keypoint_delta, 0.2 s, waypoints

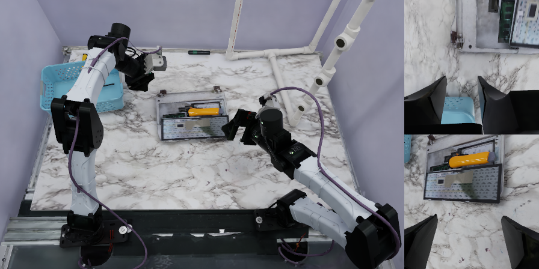R 146 803 469, -40 48 78, 88 45 17, 88. L -165 811 651, 56 80 22, 17 15 -97, 43. Camera 964, 4 87 48, 100 -4 0

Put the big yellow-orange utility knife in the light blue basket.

R500500500 L537497492502500496502495510
